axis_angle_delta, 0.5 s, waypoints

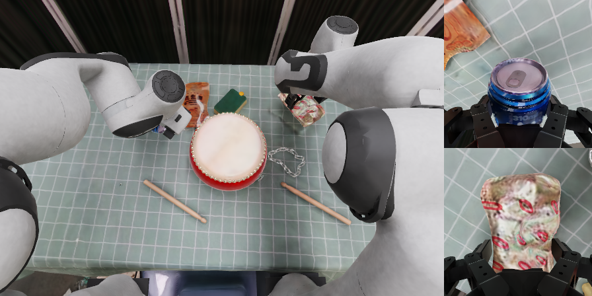R 603 -308 69, 2 1 -100, -56 83 -1, 78. L 519 177 97, 25 35 -90, -84 54 -3, 62. Camera 123 -38 854, 36 -1 -93, 0 -100 1

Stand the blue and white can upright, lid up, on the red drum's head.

right position: -1.8 0.2 1.6; rotation: -0.17 0.58 -0.80 2.0; gripper: 3.9
left position: -0.2 0.0 0.2; rotation: 0.35 0.70 -0.62 1.6; gripper: 2.2
